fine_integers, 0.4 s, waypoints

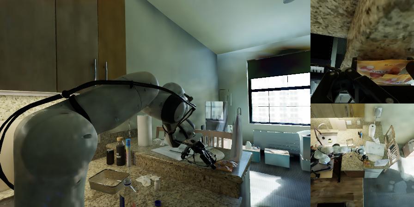R 794 -94 129, 18 -64 -75, 96 27 0, 78. Camera -120 -338 490, 81 59 1, 59 -81 -2
79435,-9396,12931,15182,19916,-5746,7818

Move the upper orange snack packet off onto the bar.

79118,-9609,17724,17584,23135,-2549,7770
